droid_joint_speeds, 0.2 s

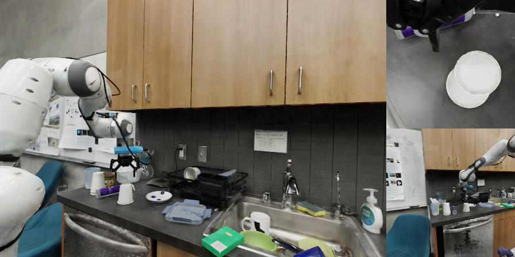R joints 7 17 12 -107 -6 124 -28, 591 192 119, 0 -3 -100, 76 -65 2, 88. Camera -170 -539 400, 91 41 -1, 41 -91 2

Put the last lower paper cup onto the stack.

[-0.04, -0.03, -0.03, -0.06, 0.01, 0.02, -0.08, 0.00]
